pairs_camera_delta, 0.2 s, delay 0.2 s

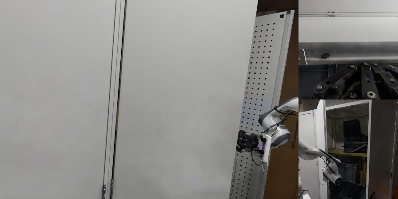R 424 218 974, -92 -8 -37, 12 -99 -9, 0. Camera 658, 9 -99 -11

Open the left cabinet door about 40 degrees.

position x=+9 y=-1 z=-7 rotation rx=+0.6 ry=+0.5 rz=-2.2
